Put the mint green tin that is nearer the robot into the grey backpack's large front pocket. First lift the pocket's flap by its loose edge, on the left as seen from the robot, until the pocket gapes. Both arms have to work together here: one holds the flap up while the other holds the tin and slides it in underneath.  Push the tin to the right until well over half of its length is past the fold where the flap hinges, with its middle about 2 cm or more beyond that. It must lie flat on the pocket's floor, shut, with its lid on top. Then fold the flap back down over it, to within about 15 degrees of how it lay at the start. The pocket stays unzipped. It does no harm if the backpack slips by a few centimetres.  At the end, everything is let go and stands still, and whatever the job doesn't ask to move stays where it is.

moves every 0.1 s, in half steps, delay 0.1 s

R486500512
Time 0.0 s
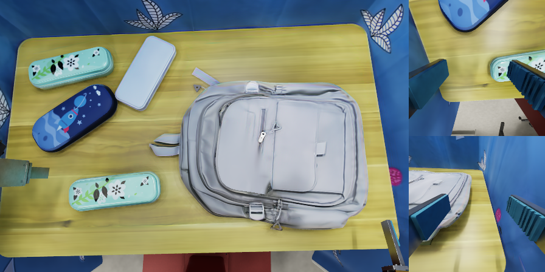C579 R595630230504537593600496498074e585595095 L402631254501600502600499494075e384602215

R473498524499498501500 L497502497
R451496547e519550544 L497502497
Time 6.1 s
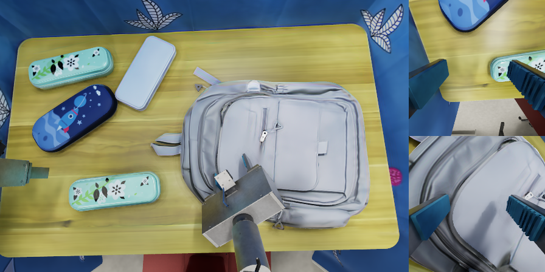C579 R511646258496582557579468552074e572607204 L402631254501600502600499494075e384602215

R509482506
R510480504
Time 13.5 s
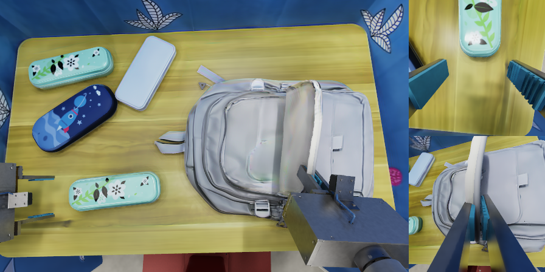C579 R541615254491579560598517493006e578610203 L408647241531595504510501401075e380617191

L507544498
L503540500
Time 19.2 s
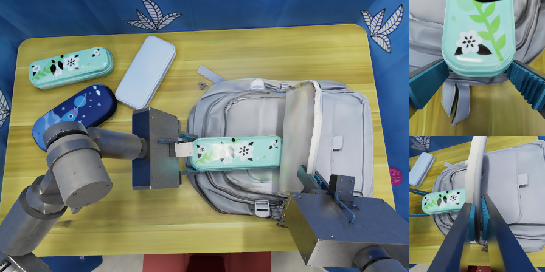C579 R541615254491579560598517493006e578610203 L491647265548588502505500400074e419604216

L557504502e503472525
L555506503
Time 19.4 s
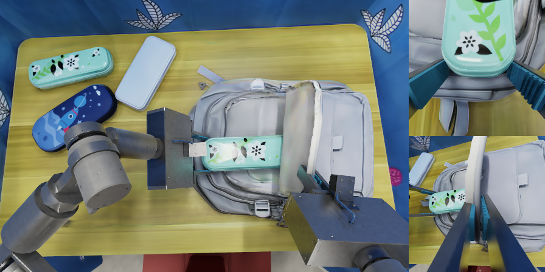C579 R541615254491579560598517493006e578610203 L497648265549587502506500400074e421601218

L557504505
L557502502500502497490
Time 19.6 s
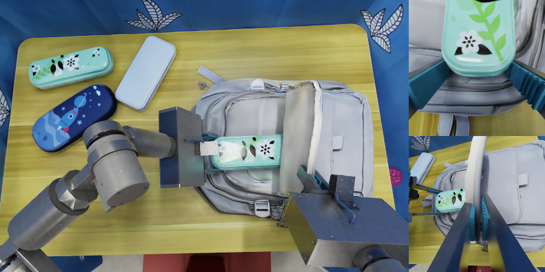C579 R541615254491579560598517493006e578610203 L503648266549587502506499400074e424599219

L557504502e520464519
L551502502e513462524
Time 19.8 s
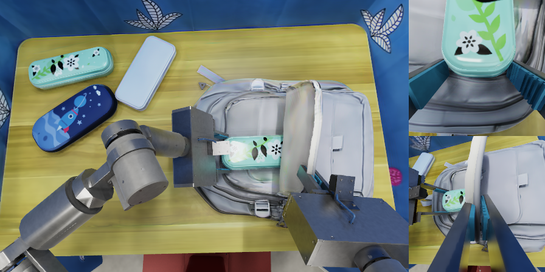C579 R541615254491579560598517493006e578610203 L511649266550587502505499400073e428594221

L541502504
L528500502
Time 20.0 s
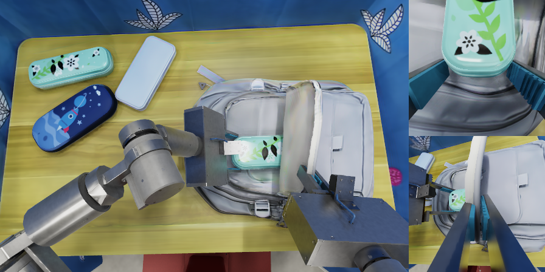C579 R541615254491579560598517493006e578610203 L514649266550587502505499400073e429592222

L518500501
L508502500501500499514e493490510
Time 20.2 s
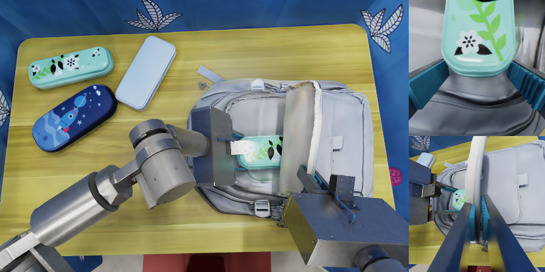C579 R541615254491579560598517493006e578610203 L518649266550587502505499400073e431589223

Le487494510
hold
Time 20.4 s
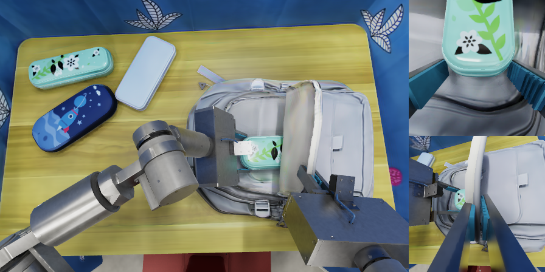C579 R541615254491579560598517493006e578610203 L518649266551586502505500400075e431589223

hold
hold
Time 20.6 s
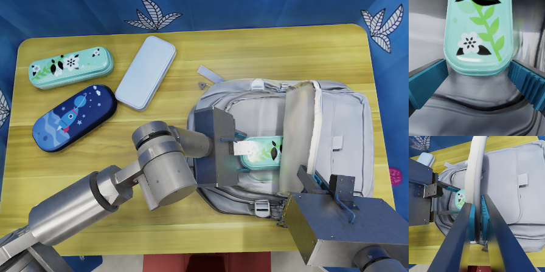C579 R541615254491579560598517493006e578610203 L518649266551586503505500400076e431589223

hold
L504500501500500497500
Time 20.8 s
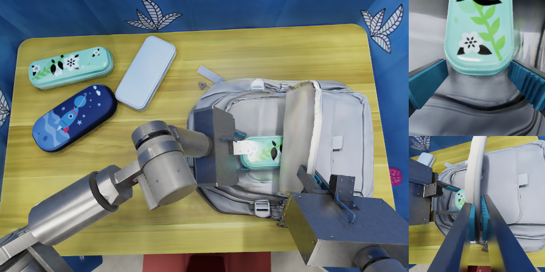C579 R541615254491579560598517493006e578610203 L518649266551586503505500400076e431589223

L511500503500498494500
L521502501500498489500
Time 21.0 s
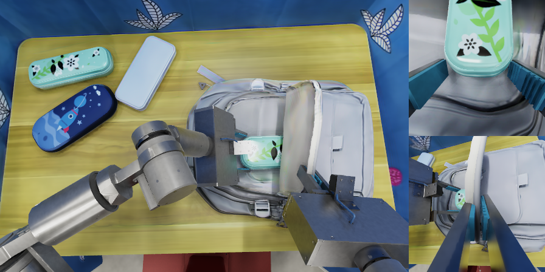C579 R541615254491579560598517493006e578610203 L519649267552585503505501400076e431589223

L530504501501500484500
L525504500500500489500
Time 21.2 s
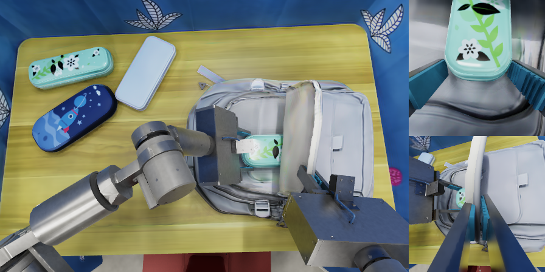C579 R541615254491579560598517493006e578610203 L522649268557582504506501400076e431590223

L517502500e502488507
L511502500e499484510
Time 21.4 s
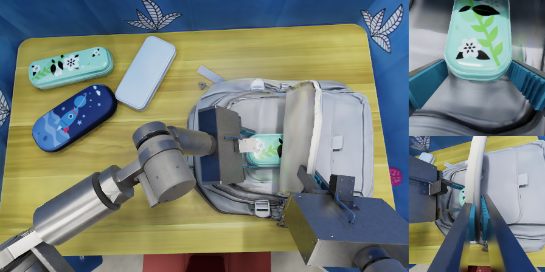C579 R541615254491579560598517493006e578610203 L524649268559581504506501400076e431590223

L507500498
hold
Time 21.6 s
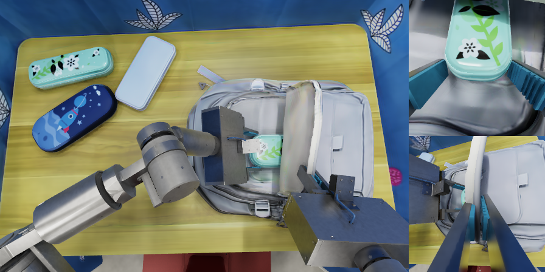C579 R541615254491579560598517493006e578610203 L525649267559581503505500400076e431588223

hold
hold
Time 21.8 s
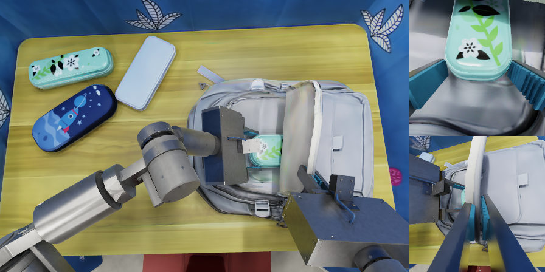C579 R541615254491579560598517493006e578610203 L525649267559581503505500400076e431588224

hold
L484500499
L469498498
L438480498500500503500
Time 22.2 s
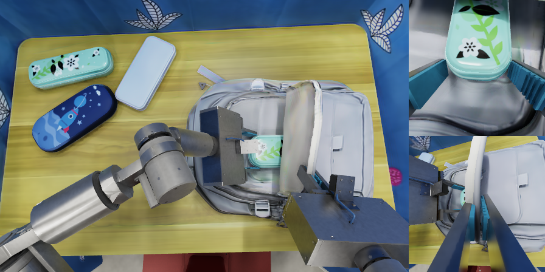C579 R541615254491579560598517493006e578610203 L523649267559581503505500400076e428590224

L414458497500500506500
L402460500500500508500
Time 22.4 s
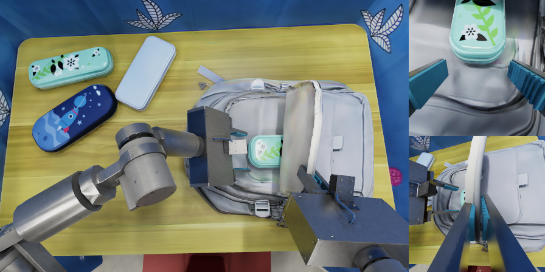C579 R541615254491579560598517493006e578610203 L513644266557582503505500400076e420592225

L400466503499500510500
L398470504499500510500
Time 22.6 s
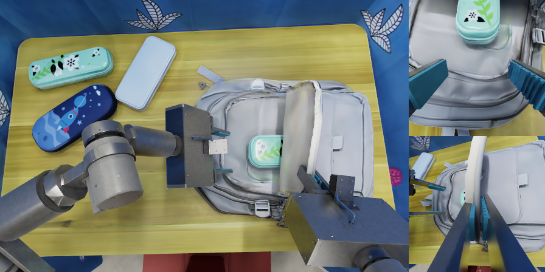C579 R541615254491579560598517493006e578610203 L502641266554584503505500400076e412592226

L398472507500500508500
L410478507500500508500e453502499
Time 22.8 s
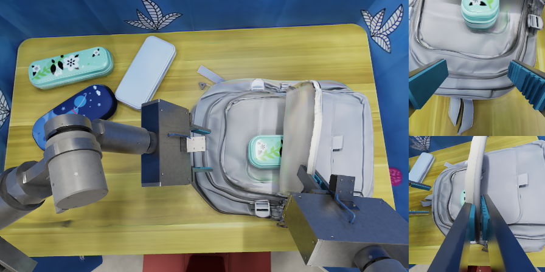C579 R541615254491579560598517493006e578610203 L491637267552586503505500400076e405592227

L422480505500500508500e466502498
L448484505
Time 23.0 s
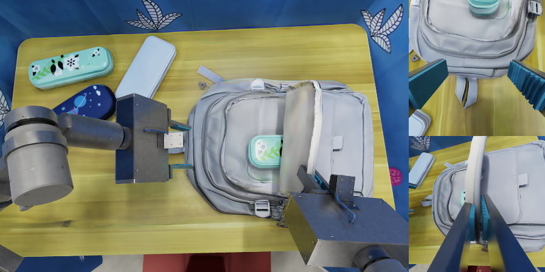C579 R541615254491579560598517493006e578610203 L485635268549587503505501400076e401591227

L469492503
L489496500
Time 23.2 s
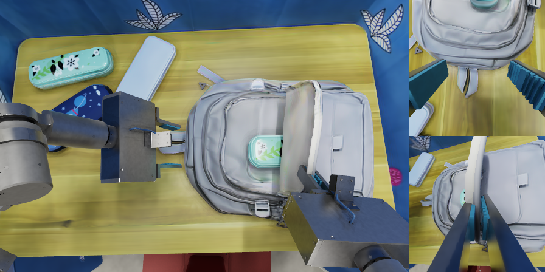C579 R541615254491579560598517493006e578610203 L480634268548588503505500400076e399591227

hold
hold
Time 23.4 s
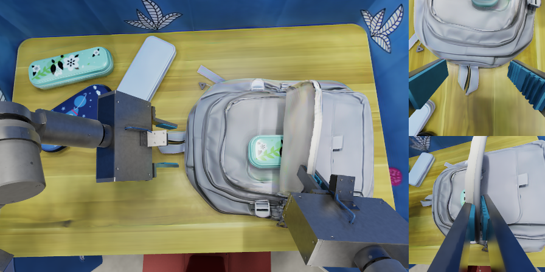C579 R541615254491579560598517493006e578610203 L479634269548587503506500400076e398591227

hold
R500514500
R500526500
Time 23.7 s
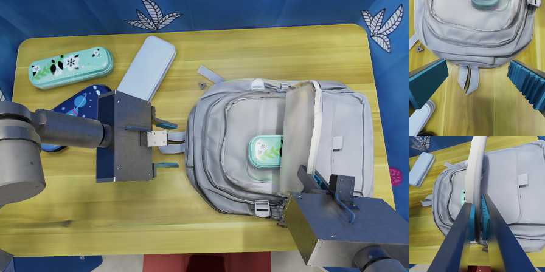C579 R541615254490579560598517493006e579610202 L479634268548587503506500400076e398591227

R499510510500500500517
R496490518500500500517
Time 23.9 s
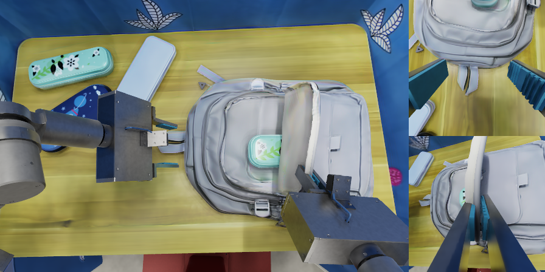C579 R541617255491579560598517493011e580611201 L479634268548587503506500400076e398591227

R478488514500498500521
R460492506500498500516
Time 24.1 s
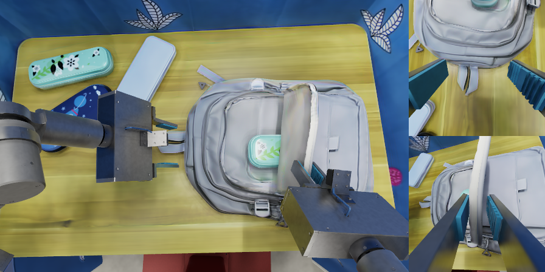C579 R540616257490579560598517493028e579610202 L479634268548587503506500400076e398591227

R446496504500494500518
R436496505500492500515
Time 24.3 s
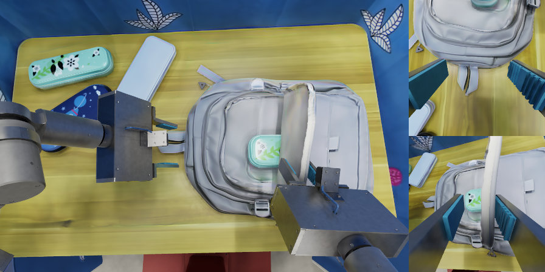C579 R533615257489579560598517495048e575608204 L479634268548587503505500400076e398591227

R431502505500492500519
R428510503501490501515
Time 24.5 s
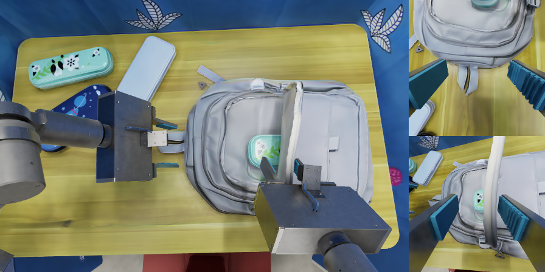C579 R526615258487579560599517498064e571607204 L479634268548587503505500400076e398591227

R434520502501490501511e494490509
R436526502500490500508e500490511
